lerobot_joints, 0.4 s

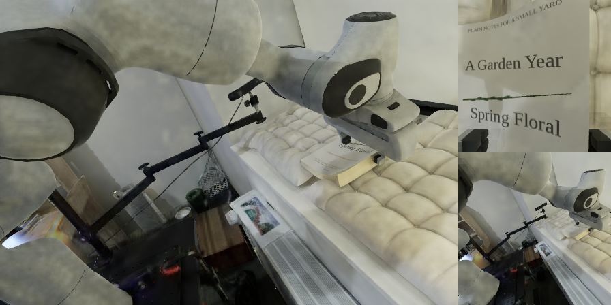R joints -29 54 40 -91 -23 132 48, 680 83 93, -5 24 -97, 19 -95 -24, 77. Camera 413 -374 445, -2 90 -43, 91 -17 -39
{"j1.pos": -28.6, "j2.pos": 53.8, "j3.pos": 39.6, "j4.pos": -91.5, "j5.pos": -23.2, "j6.pos": 132.0, "j7.pos": 48.4, "grip.pos": 99}

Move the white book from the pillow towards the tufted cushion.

{"j1.pos": -26.7, "j2.pos": 53.1, "j3.pos": 38.4, "j4.pos": -91.8, "j5.pos": -24.9, "j6.pos": 132.6, "j7.pos": 51.9, "grip.pos": 100}
